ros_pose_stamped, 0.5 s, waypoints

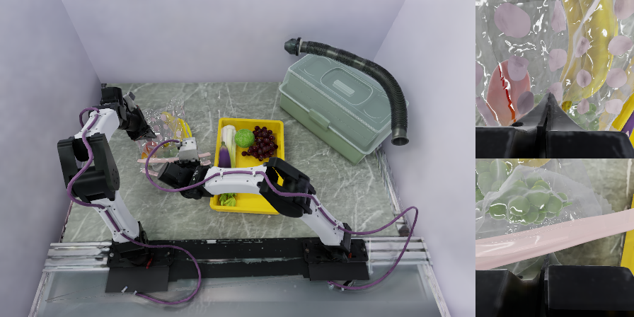R 276 158 55, 83 12 -55, 16 -99 2, 0. L 403 300 91, 47 -30 -83, 29 -83 47, 0. Camera -206 22 942, 51 -2 -86, -2 -100 1
right_pose: {position: {x: 0.2765, y: 0.1582, z: 0.0547}, orientation: {x: -0.876, y: -0.075, z: -0.475, w: 0.029}}
right_gripper: {position: 0.0000}
left_pose: {position: {x: 0.4027, y: 0.2997, z: 0.0910}, orientation: {x: 0.934, y: 0.201, z: 0.210, w: 0.207}}
left_gripper: {position: 0.0000}

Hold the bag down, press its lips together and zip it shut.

right_pose: {position: {x: 0.2707, y: 0.1486, z: 0.0722}, orientation: {x: -0.878, y: -0.071, z: -0.473, w: 0.029}}
left_pose: {position: {x: 0.4271, y: 0.3103, z: 0.0875}, orientation: {x: 0.928, y: 0.194, z: 0.256, w: 0.187}}
